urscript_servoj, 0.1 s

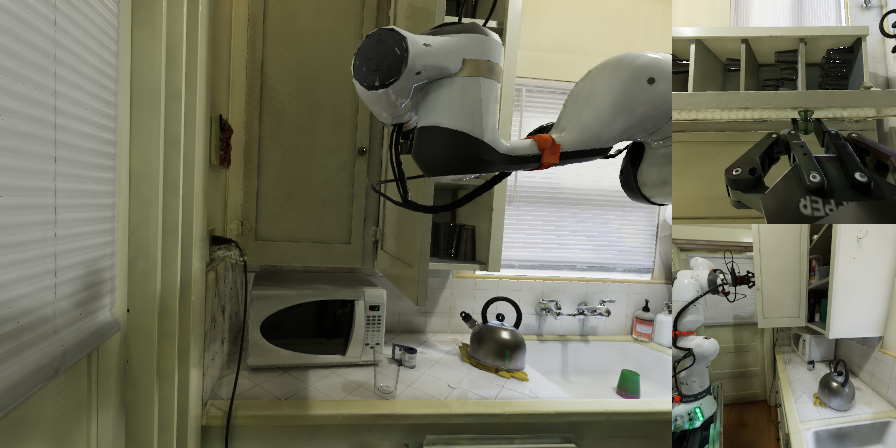R joints 61 12 14 -78 -94 63 -1, 419 385 715, 73 -69 1, 2 0 -100, 28. Camera -164 802 540, 92 -39 -5, -39 -92 6
servoj([1.0589, 0.2030, 0.2423, -1.3607, -1.6460, 1.0987, -0.0092])
rq_move(174)

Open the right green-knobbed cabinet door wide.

servoj([1.0620, 0.2171, 0.2442, -1.3374, -1.6389, 1.0859, -0.0261])
rq_move(254)
